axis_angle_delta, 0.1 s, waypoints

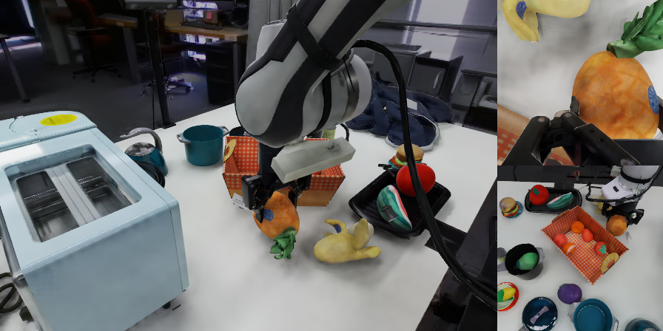R 527 64 59, 0 -1 -100, 30 95 -1, 72. Camera 242 447 454, 59 -62 -52, -73 -69 0

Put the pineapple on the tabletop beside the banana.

position: 0.1 0.1 -0.1; rotation: 0.88 -0.40 -0.25 0.3; gripper: 8.8
